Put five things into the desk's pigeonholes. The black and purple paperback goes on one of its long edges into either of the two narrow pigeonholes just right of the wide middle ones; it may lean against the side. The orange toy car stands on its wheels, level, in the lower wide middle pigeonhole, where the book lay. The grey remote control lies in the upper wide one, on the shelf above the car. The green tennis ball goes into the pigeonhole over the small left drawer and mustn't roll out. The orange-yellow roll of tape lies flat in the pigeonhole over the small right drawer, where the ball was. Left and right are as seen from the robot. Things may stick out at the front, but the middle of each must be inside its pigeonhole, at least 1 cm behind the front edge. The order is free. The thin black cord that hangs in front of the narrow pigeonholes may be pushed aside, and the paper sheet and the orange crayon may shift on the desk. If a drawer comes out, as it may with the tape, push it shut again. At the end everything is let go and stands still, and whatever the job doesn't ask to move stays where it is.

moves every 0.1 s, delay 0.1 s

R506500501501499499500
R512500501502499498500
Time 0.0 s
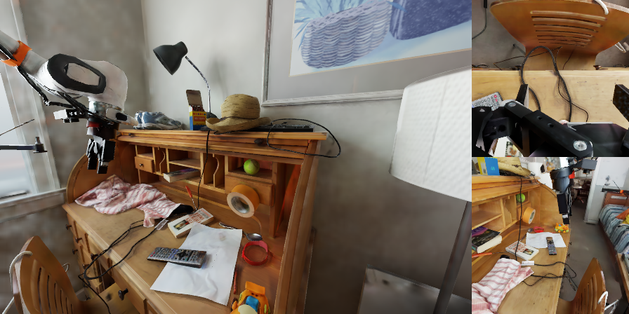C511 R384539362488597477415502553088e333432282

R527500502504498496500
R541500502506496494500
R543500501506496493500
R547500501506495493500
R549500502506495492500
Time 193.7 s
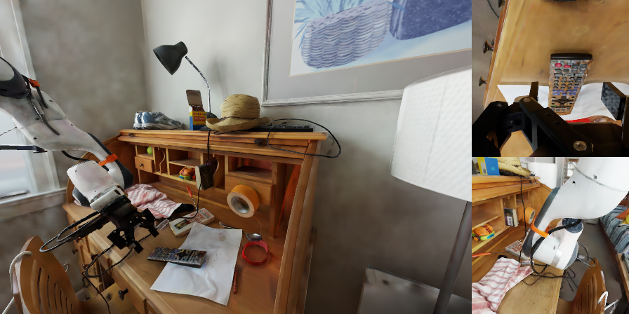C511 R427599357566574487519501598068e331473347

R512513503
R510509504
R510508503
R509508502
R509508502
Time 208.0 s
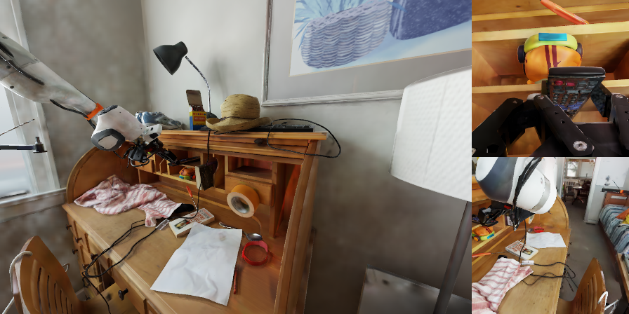C511 R420546439545570556422500563048e332451328

hold
hold
hold
hold
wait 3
R499501499500500500524
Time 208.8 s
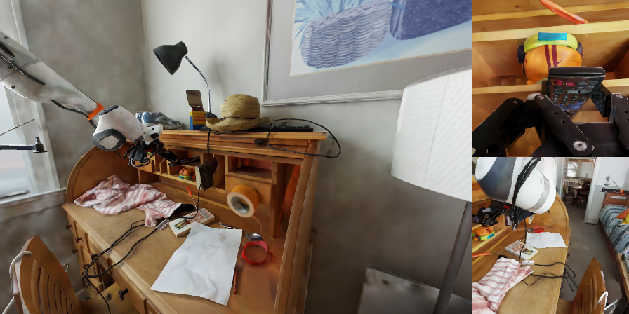C511 R420546439544570556422499563048e333451328

R499501499500500500524
R499501499500500500524
R500500499500500500517
R501499498500500500507
R502499498
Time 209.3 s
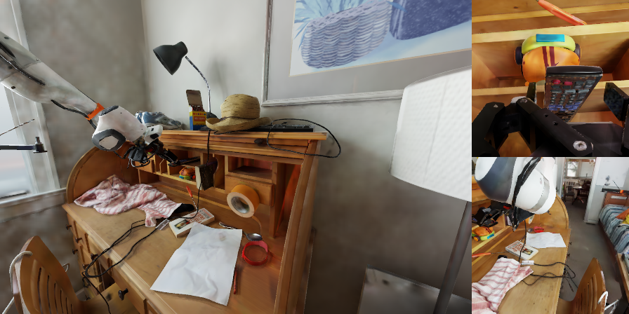C511 R419547439544570556422499563072e333452328

R501499498
hold
hold
hold
hold
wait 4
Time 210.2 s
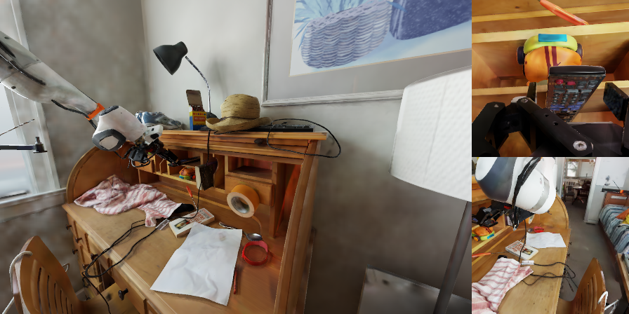C511 R420547439544570556422499563072e333451328

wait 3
R497498496
R494497492
R485493481
R477490471
R478490472
R479493465499501501500
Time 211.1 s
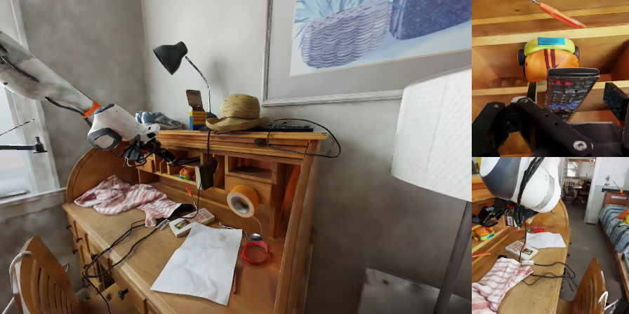C511 R417545436544570556422499562072e333449325

R483497460498502503500
R496508456496504506500
R504519457495505510500
R508522465495505510500
R516525470495505511500
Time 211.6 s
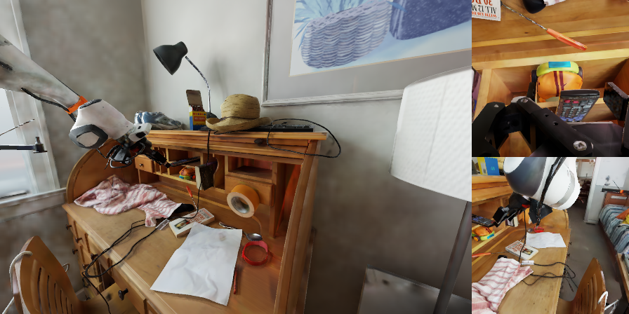C511 R413547423541575552423497564072e330444317

R520526474495506511500
R523528475494506512500
R522522481495506509500
R526523481496507509500
R529526481496508510500
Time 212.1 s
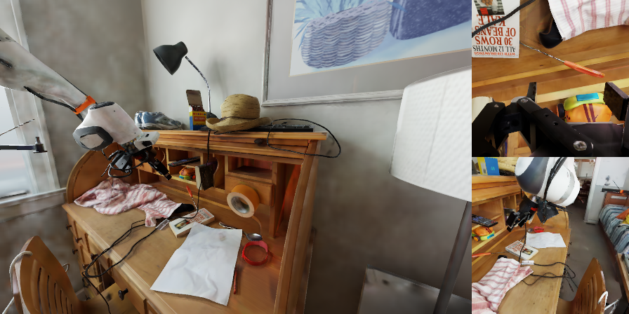C511 R419557412531583546427490568072e333443317

R529527483496508510500
R533526483499510511500
R535525485501511512500e522513517
R535519487506512512500e525511512
R535513489509513511500
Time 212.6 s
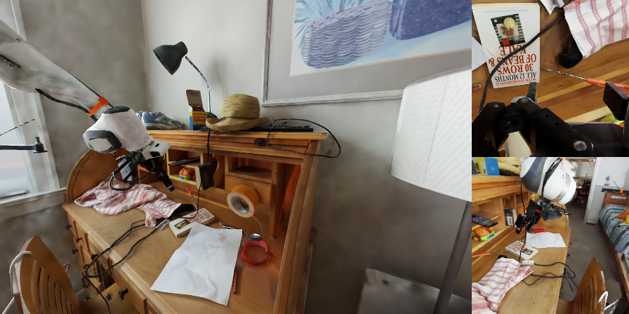C511 R426566403521588542436480574072e339445318

R532503492514513510500
R528497496517514509500
R525492498519514509500
R522488498520514509500
R523485496521514508500
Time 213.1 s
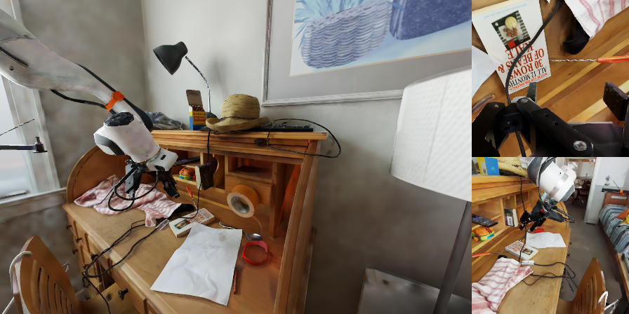C511 R435567399517581556454457577072e346445317

R524484493522514508500
R528485488522514508478
R531488482522514508478
R535491475522514507480
R538493469523514506491
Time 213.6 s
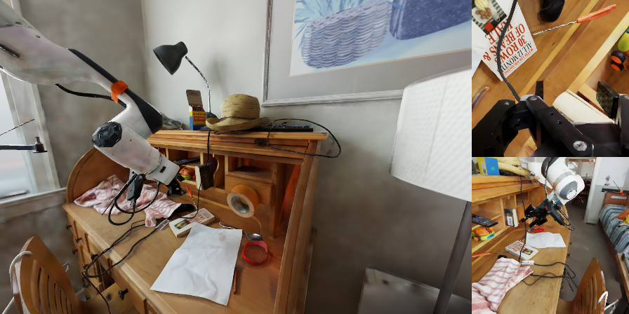C511 R444561397521564574472431567054e352444314

R541495466521513505500
R542498464520512505500
R536503469515509504500
R537507470514509503500
R538510471514509503500
